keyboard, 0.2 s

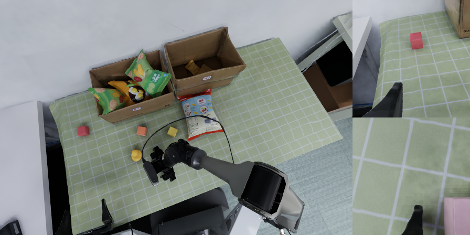R -76 743 -20, -38 89 -26, -52 3 86, 67. L -284 583 -141, -31 36 88, 95 18 27, 100. Camera 763, 0 97 26, 100 0 0

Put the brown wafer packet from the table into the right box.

R> d4 r38 w1 i1 e2 l1
